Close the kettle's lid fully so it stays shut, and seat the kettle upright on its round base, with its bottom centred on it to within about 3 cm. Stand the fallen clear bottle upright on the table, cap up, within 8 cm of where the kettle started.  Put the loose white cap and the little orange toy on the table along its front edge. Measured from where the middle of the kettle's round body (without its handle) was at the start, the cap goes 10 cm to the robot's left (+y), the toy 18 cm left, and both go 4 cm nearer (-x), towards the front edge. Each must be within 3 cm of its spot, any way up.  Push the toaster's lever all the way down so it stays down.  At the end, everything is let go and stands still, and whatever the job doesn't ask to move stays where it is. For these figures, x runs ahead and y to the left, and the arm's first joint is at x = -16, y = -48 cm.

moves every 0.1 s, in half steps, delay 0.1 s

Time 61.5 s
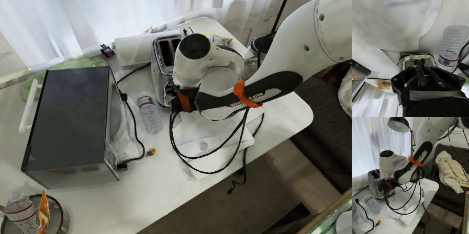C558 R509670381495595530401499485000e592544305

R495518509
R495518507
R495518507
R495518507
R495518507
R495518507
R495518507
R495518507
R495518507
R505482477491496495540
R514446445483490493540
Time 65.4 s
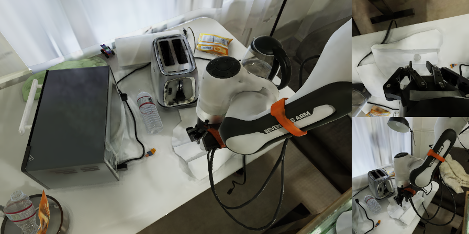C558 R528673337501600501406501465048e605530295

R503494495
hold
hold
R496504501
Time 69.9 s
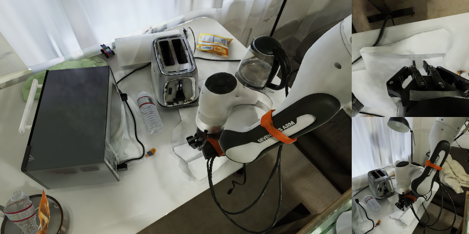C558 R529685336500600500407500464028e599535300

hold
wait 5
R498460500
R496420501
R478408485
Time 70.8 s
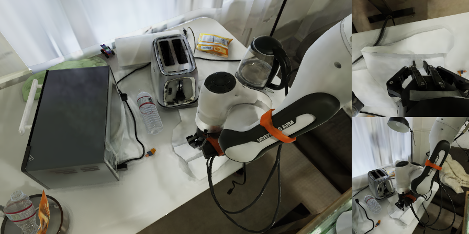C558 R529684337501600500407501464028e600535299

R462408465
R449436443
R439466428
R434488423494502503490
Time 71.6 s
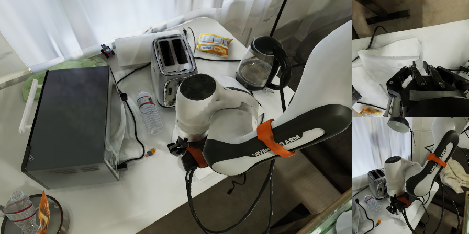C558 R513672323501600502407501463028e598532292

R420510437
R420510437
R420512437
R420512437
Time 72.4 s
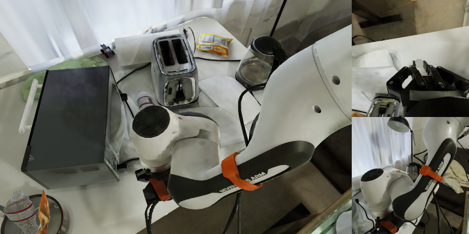C558 R490674304501600501407501464028e586540289

R418512440
R418512440
R416512440
R416512440
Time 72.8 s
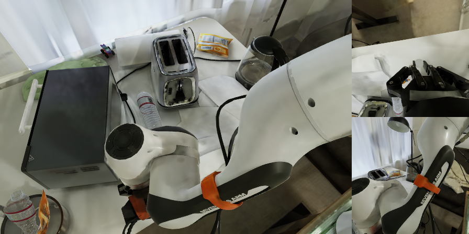C558 R479675294501600501407501464028e579546287

R416514440
R416520442
R421524449
R438524463
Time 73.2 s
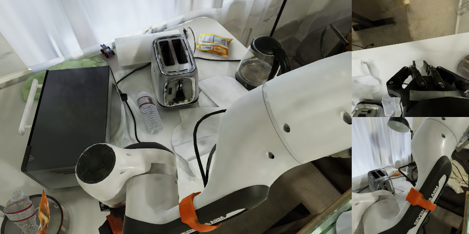C558 R469677285501600501407501463028e573552284

R452534477
R464538489
R473540494
R477536495
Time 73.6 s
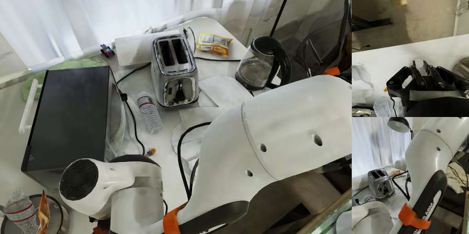C558 R462681280501600500407501463028e568559282

R479530495
R483524496
R488520498
R490518500
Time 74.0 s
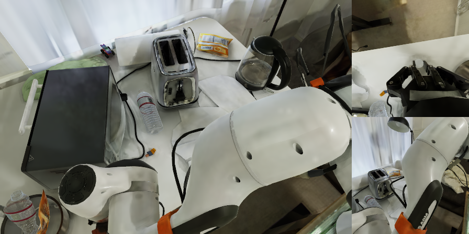C558 R461686280501600500407501464028e565564282

R492518499
R492516501
R492512499
R490508500
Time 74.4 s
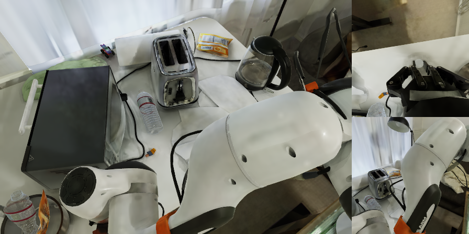C558 R461688280502600500407502464028e565565281

R490504500
R490502500
R492502499
R492502499
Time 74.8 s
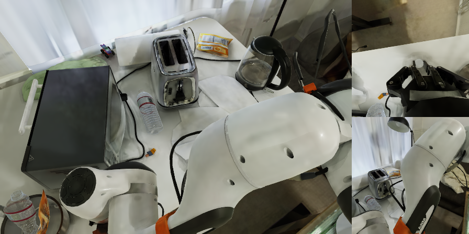C558 R460689280502600500407502464028e564566281

R492502499
R494502499
R494502499
hold
hold
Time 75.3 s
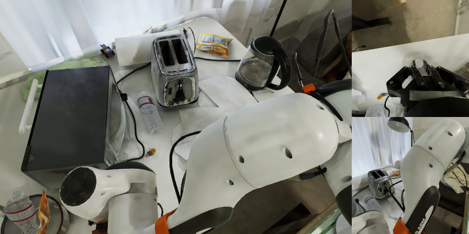C558 R460689280501600500407501464028e564566281

hold
hold
hold
R502498500500500500516
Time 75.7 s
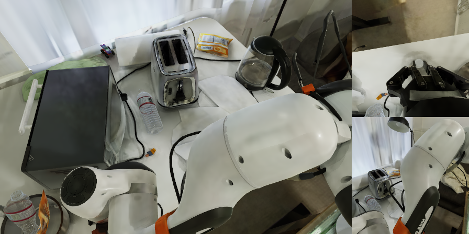C558 R459689280501600500407501464028e564566281

R502496500500500500516
R502462502500500500516
R505430503500500500509
R515418520500484500500
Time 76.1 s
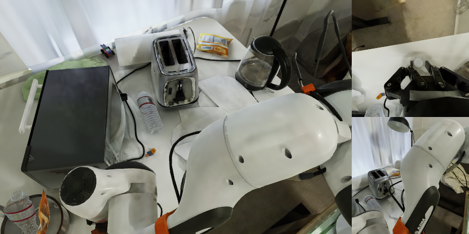C558 R459688280500600500407500464043e564566282

R530414536500466498500
R546436550497452494500
R559460558497446492500
R565478557497444492500
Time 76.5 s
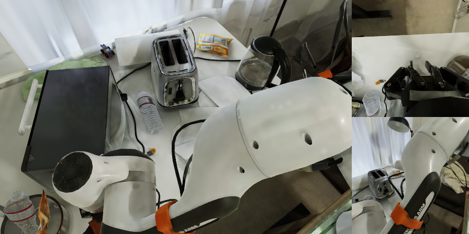C558 R457678286497600501413498450044e567561283

R567488555497442492500
R562488551499440494500
R558486552499438496500
R554484552502438498500
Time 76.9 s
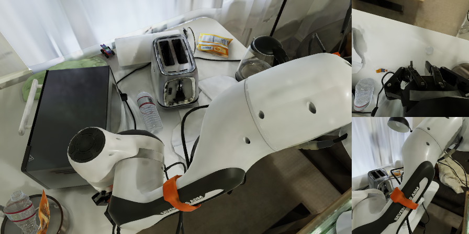C558 R463678296499600500430499429044e570559289

R553482553502438498500
R553482555502438500500
R551482553500436500500
R551482555500436500500
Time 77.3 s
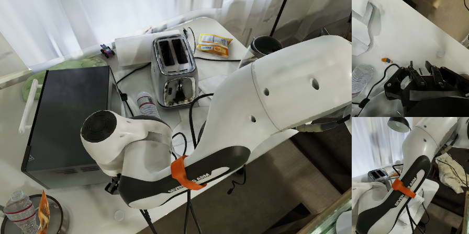C558 R467678305500600500453500412044e573558294

R551482555500438500500
R549484553502438500500
R549484553502438500500
R546482552502438500500
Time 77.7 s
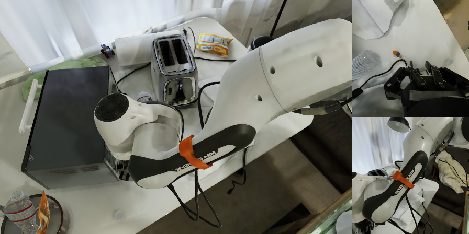C558 R472678315501600499480499402044e576557300

R546482552500438500500
R537482533500454502500
R537482531502458502500
R534482525502458500500
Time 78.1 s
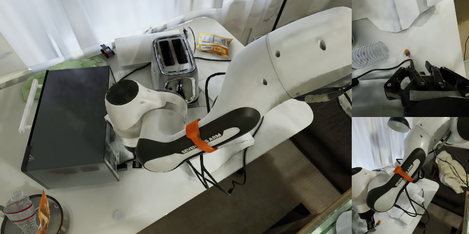C558 R476678323501600499506499400044e579557305

R534482525502460500500
R529482518502468500500
R529482516502472500500
R528484512502476500500
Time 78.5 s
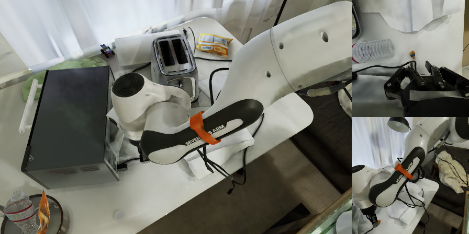C558 R478678328500600499521499402044e581556307

R528484512502476500500
R526484512502476500500
R526484514502476500500
R526484514502478500500
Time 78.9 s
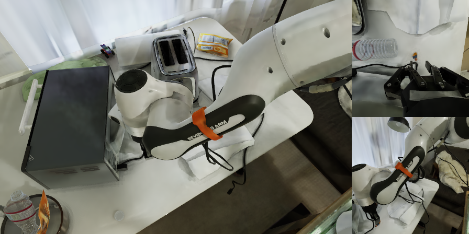C558 R479678330500600499530499405044e582556308

R524484509502482500500
R521484503502486500500
R520484497502490500500
R517484495502492500500
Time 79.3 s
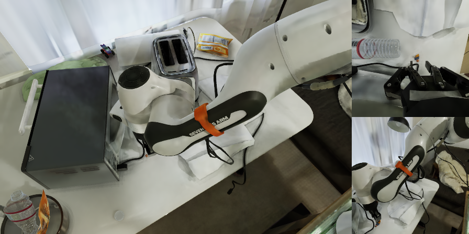C558 R480678332500600499535499406044e583556309

R517484495502492500500
R517484495502492500500
R518486497502494500500
R514488500
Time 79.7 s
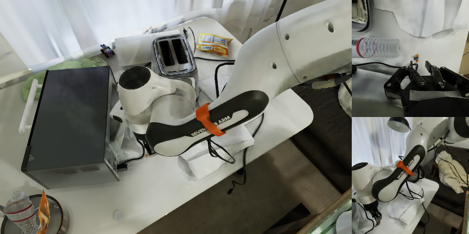C558 R481677332500600499538499407044e584556310

R510492498
R504496499
hold
R496502501
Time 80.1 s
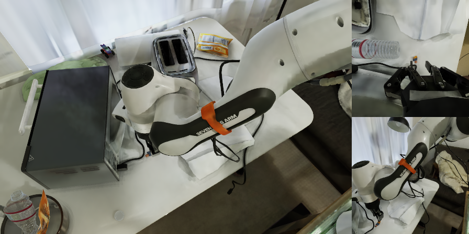C558 R483675332501600500539500408044e586553310

R494504501
R494504501
R494504501
R496504501
R496504501
R496504501
R496504501
R494528503500504500500
R495546505
R493560505500506500500
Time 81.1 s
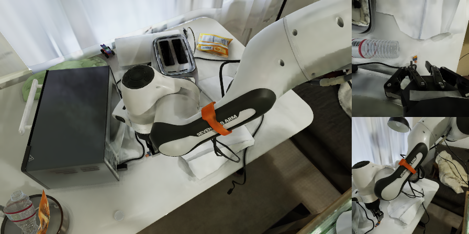C558 R483676332500600500539500408044e585554310

R493550505500506500500
R489544506502508500500
R487534506502508500500
R485530508504508499500
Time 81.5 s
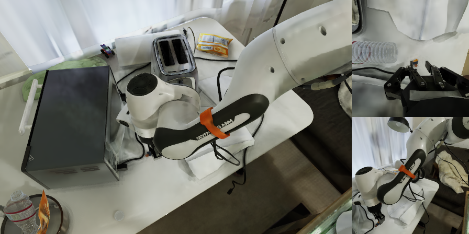C558 R484684332500600498538499407044e584557311

R485528508504506499500
R485526508504506499500
R485524508504506497500
R485520508504506497500
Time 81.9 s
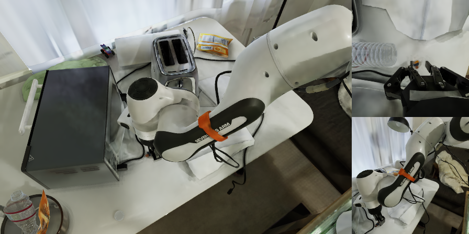C558 R484687332500600499536499407044e583559312

R485520508
R487520506
R487516506
R487512508
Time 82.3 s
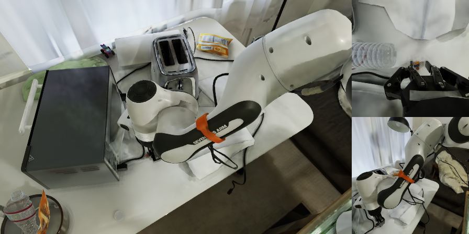C558 R483689332500600499536499407044e582561312

R487508508
R489506508
R489504508
R489504506
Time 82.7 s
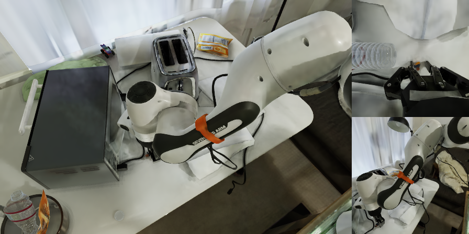C558 R483690332500600499536499407044e581562312

R491504505
R494504503
R498504502
hold
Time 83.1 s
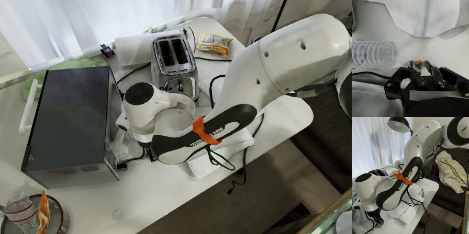C558 R482691332500600500534500406044e580563311

hold
R504498499
R504498499
R504498499
R504498499
R504498499
R504498499
R504498497
R502498498498500500460
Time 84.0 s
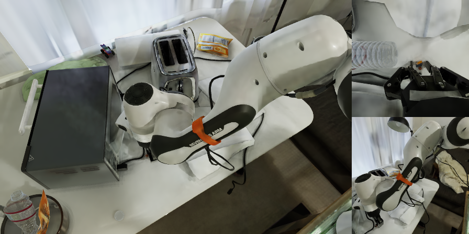C558 R481691333501600500534500406044e580563311

R502498498498500500460
R502498498498498500460
R504500497498498500469
R504502497498498500478
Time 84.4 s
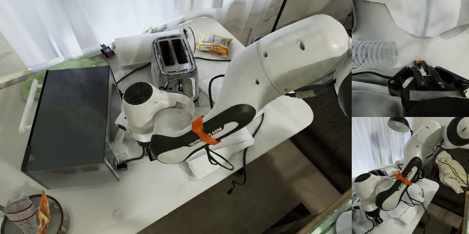C558 R481690333501600501534500406021e580563311

R504502497498500500480
R504502497498500500480
R504502497498500500480
R504502497
R504502497
R504502497
R504502497
R504502497
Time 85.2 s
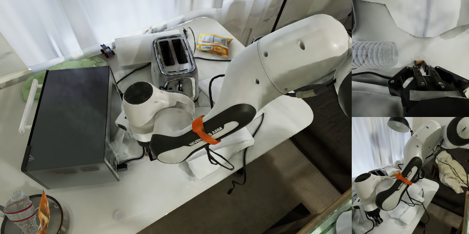C558 R481690333501600500534500406020e580563311

R501502496
R501502496
R501502496
R501502496
R501502496
R501502496
R501502496
R501502496
R501502496
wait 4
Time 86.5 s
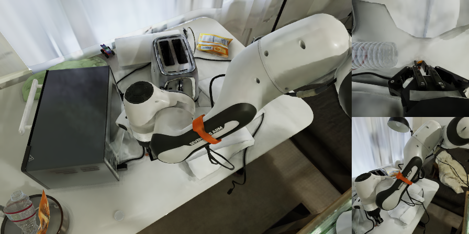C558 R482690333501600500534499406020e580562311

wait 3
R500462500
R498422500
R495408481502506500490
R493400467504514499490
R491420443506524499490
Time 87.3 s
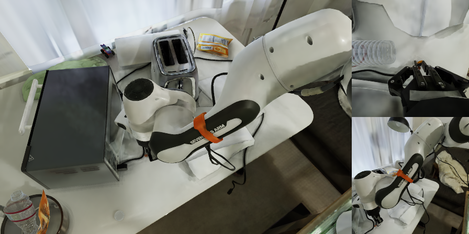C558 R481686330500600498533498406020e581560310

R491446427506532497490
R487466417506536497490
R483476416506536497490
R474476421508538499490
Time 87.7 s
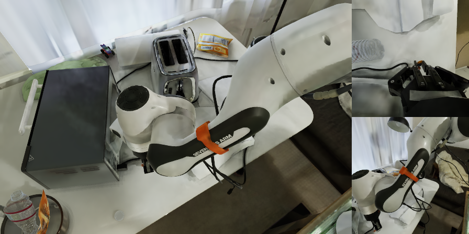C558 R480681317501600497521496402020e581555305

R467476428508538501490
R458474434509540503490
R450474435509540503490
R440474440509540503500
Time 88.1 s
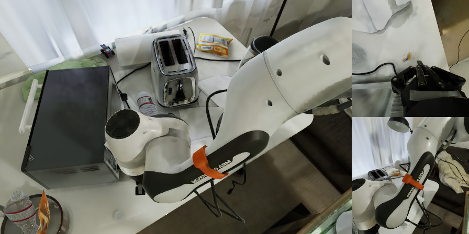C558 R478682302502600496504496400000e578554300

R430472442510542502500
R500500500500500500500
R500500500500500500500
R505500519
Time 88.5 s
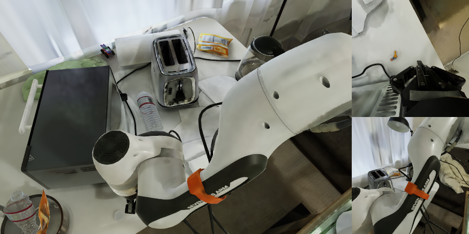C558 R476682292503600496493496400000e575554295

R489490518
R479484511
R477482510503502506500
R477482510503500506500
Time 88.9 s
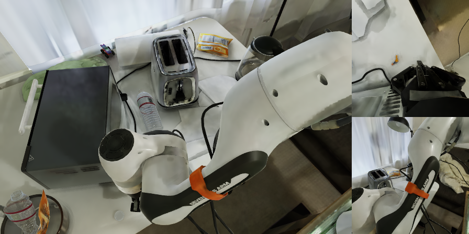C558 R478684293504600495492495400000e576554296

R480464527505518505540
R487446545507534505540
R493444564509548505537
R499448571511556504528
